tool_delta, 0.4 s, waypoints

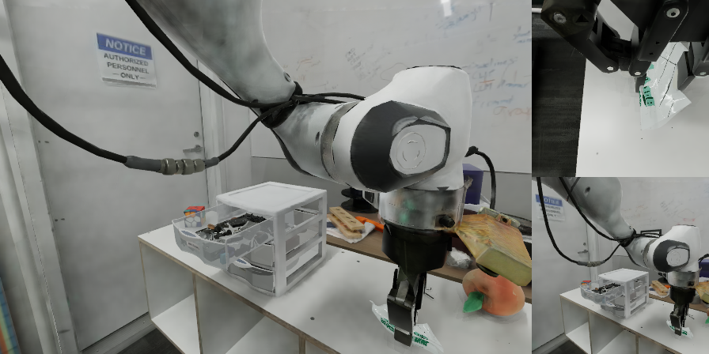R 194 288 300, 2 100 2, 65 -2 76, 32. Camera 318, -1 19 98, 100 4 0

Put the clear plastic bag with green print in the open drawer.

R591462349503501498468
